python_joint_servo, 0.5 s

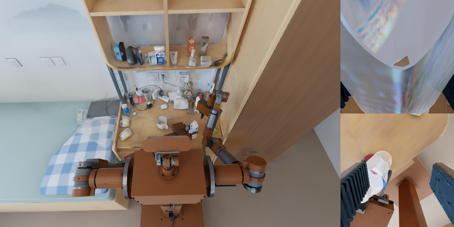R joints 144 -104 -77 -93 -30 141 19, 458 -265 271, 0 0 -100, -65 -76 0, 56. L joints -102 -98 154 -78 -10 17 2, 455 -191 133, 40 -87 -28, -91 -42 1, 58. Camera -191 -14 1339, 55 0 -83, -3 -100 -2
right.servo_j([2.511, -1.811, -1.350, -1.621, -0.532, 2.469, 0.335])
right.gripper.move(0.056)
left.servo_j([-1.777, -1.717, 2.693, -1.355, -0.170, 0.296, 0.041])
left.gripper.move(0.058)

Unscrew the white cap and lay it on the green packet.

right.servo_j([2.464, -1.825, -1.333, -1.626, -0.536, 2.414, 0.330])
left.servo_j([-1.854, -1.878, 2.750, -1.032, -0.237, 0.136, 0.084])
left.gripper.move(0.046)
